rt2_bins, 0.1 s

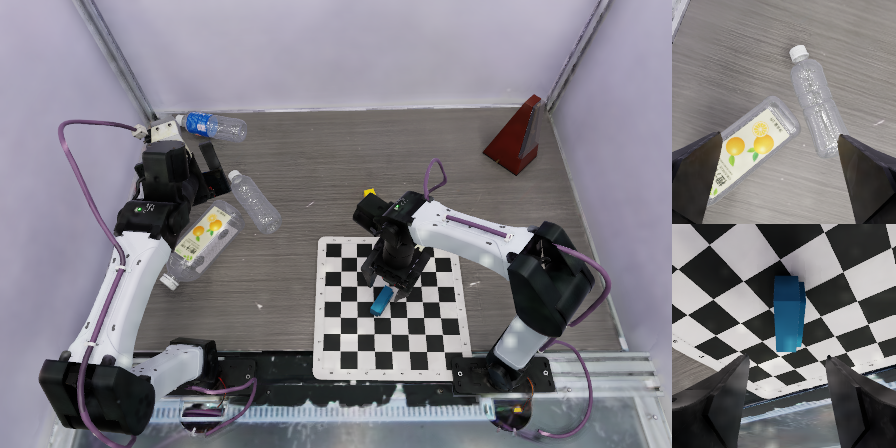R 166 -71 78, 0 0 -100, -54 -84 0, 58. L 331 306 242, 82 18 -54, 28 -95 11, 89. Camera -178 5 949, 50 3 -87, 0 -100 -3

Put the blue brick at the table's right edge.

0 130 131 124 130 125 127 90 128 128 128 128 128 128 0
